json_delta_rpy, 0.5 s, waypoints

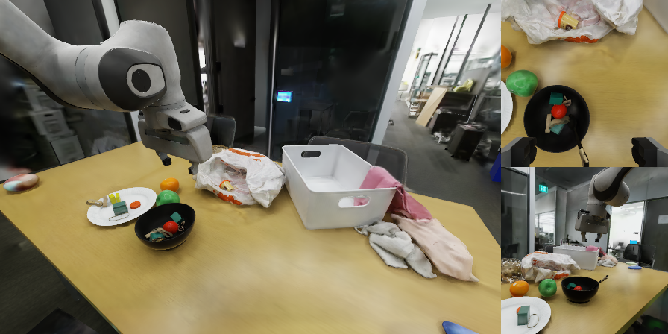R 450 15 260, 10 0 -100, -13 -99 -2, 78. Camera 102 -313 477, 83 33 -45, 37 -93 0

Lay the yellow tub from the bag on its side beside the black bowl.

{"arm": {"position": {"x": 203.7, "y": 14.9, "z": -74.8}, "rotation": {"roll": -2.4, "pitch": -8.2, "yaw": -11.3}}}
